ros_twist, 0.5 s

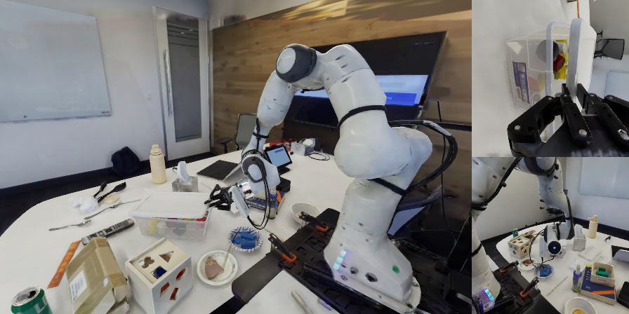R 563 100 141, 63 60 -49, 38 32 87, 19. Camera -94 563 658, 68 -65 -34, -68 -73 3

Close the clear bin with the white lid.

twist: {linear: {x: -0.001, y: 0.000, z: 0.000}, angular: {x: 0.00, y: 0.01, z: 0.00}}
gripper: {position: 0.000}
